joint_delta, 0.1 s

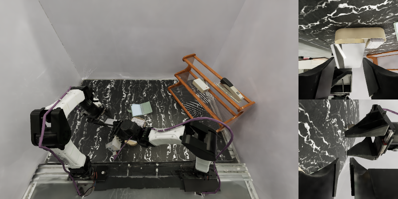R joints 68 105 59 21 1 -90, 226 166 145, 34 84 -43, 16 40 90, 20. L joints 2 100 74 -76 22 -63, 257 217 129, -16 -39 -91, 92 -38 0, 53. Camera -110 -20 812, 62 -2 -79, -1 -100 1

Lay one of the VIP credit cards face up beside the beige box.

R498516512507495505495 L500500500500500500495
